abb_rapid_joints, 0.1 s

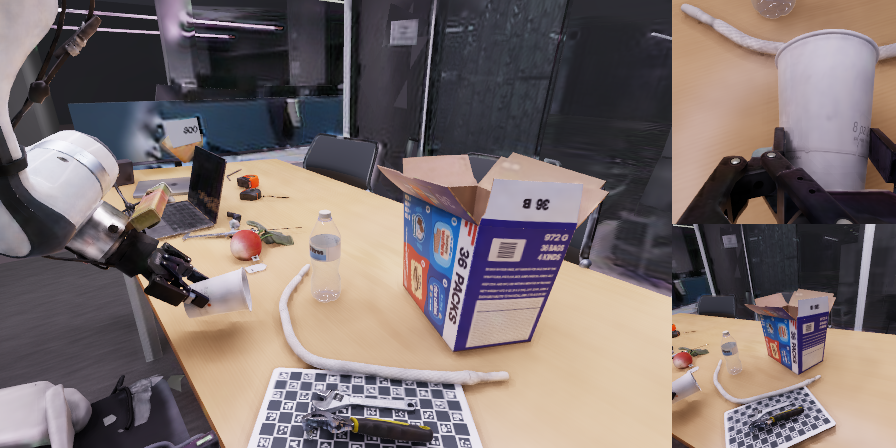R joints 57 19 13 -138 -74 129 -30, 285 387 89, 68 -20 -70, -31 -95 -2, 65. Camera 166 -208 454, 53 76 -38, 82 -57 0
MoveAbsJ [57.0,19.0,12.8,-138.0,-74.1,128.9,-30.2], vmax, fine, tool0;
g_MoveTo 64.5;

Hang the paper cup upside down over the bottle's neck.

MoveAbsJ [57.0,17.3,13.3,-139.7,-72.3,128.4,-31.9], vmax, fine, tool0;
g_MoveTo 64.6;
